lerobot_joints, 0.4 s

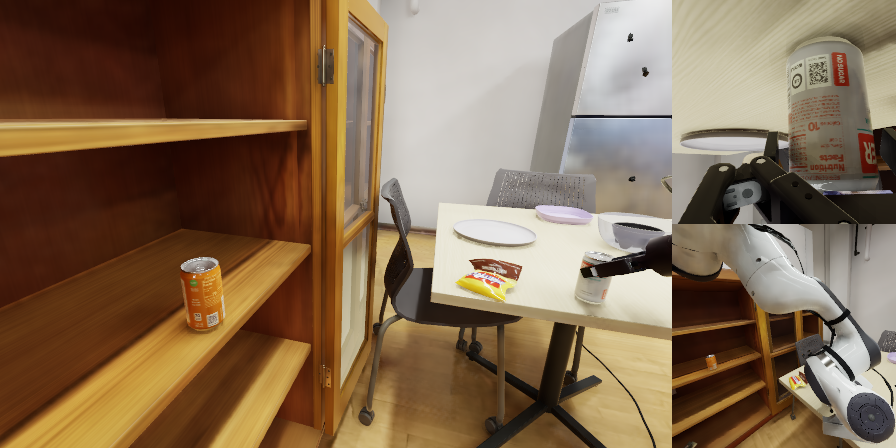R joints -13 42 -32 -122 123 123 -148, 528 -353 71, 82 6 -57, -7 100 0, 76. Camera 100 398 385, 90 -31 -30, -33 -94 0
{"j1.pos": -12.5, "j2.pos": 42.1, "j3.pos": -31.6, "j4.pos": -122.1, "j5.pos": 122.8, "j6.pos": 122.6, "j7.pos": -147.7, "grip.pos": 87}

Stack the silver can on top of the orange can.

{"j1.pos": -11.4, "j2.pos": 43.3, "j3.pos": -32.5, "j4.pos": -121.5, "j5.pos": 123.5, "j6.pos": 122.4, "j7.pos": -147.1, "grip.pos": 21}
